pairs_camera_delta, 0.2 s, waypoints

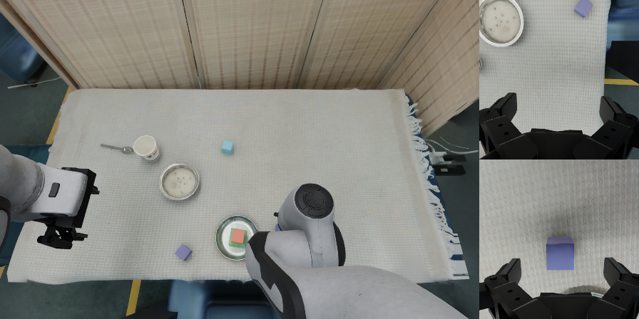R 136 206 762, 1 41 91, -17 90 -40, 85. L -319 113 542, 2 39 92, -5 92 -39, 85. Camera 858, 0 -40 -91

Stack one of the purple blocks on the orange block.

R: position x=-3 y=-2 z=+5 rotation rx=+0.1 ry=+0.0 rz=+0.0 grip=+1
